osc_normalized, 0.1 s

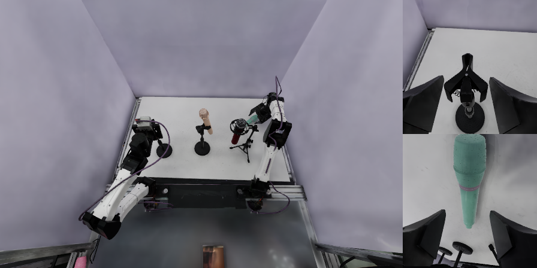R 499 -370 79, 29 17 -94, -76 -56 -33, 69. L 283 271 297, 99 7 -13, 7 -100 -1, 68. Camera -168 -9 978, 51 2 -86, 1 -100 -1

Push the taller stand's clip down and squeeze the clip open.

[0.020, 0.008, -0.056, 0.000, 0.000, 0.000, -0.50, -0.001, 0.001, -0.003, -0.001, 0.001, -0.007, 0.44]
